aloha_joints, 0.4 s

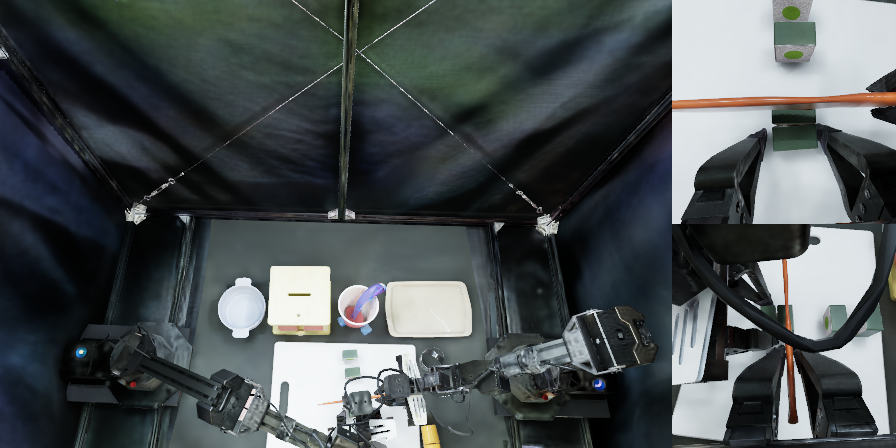R joints 10 -6 57 14 -9 -12, -64 -98 80, -11 73 -68, 99 15 0, 5. L joints -21 58 -47 30 97 -124, -93 -46 21, 58 10 -81, 19 -98 1, 47. Camera -185 16 1254, 43 0 -90, 3 -100 1
[-0.371, 1.012, -0.820, 0.518, 1.697, -2.169, 0.77, 0.180, -0.107, 0.987, 0.236, -0.155, -0.212, 0.08]

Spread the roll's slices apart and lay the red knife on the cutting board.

[-0.378, 1.028, -0.856, 0.525, 1.720, -2.166, 0.84, 0.185, -0.108, 0.985, 0.273, -0.152, -0.239, 0.00]
